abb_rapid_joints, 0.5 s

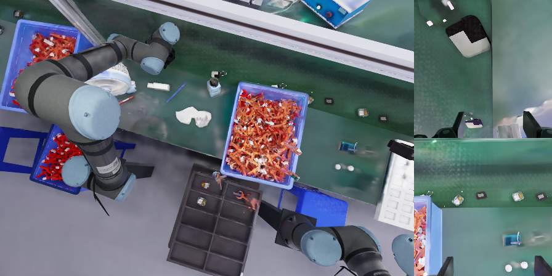R joints -72 -53 -113 -77 82 17, 375 -528 422, 47 2 -88, 0 -100 -2, 88. L joints -94 -120 -102 -51 128 88, 594 470 71, 0 62 -78, -100 5 4, 67. Camera 149 1 1008, 15 4 -99, 29 -96 0
T_ROB_R: MoveAbsJ [-71.5,-53.3,-112.7,-76.6,82.3,16.6], vmax, fine, tool0;
T_ROB_R: g_MoveTo 87.6;
T_ROB_L: MoveAbsJ [-93.6,-119.6,-102.0,-51.1,128.4,88.5], vmax, fine, tool0;
T_ROB_L: g_MoveTo 67.1;

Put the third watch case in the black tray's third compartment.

T_ROB_L: MoveAbsJ [-83.8,-129.5,-93.1,-50.6,138.1,85.3], vmax, fine, tool0;
T_ROB_L: g_MoveTo 67.6;
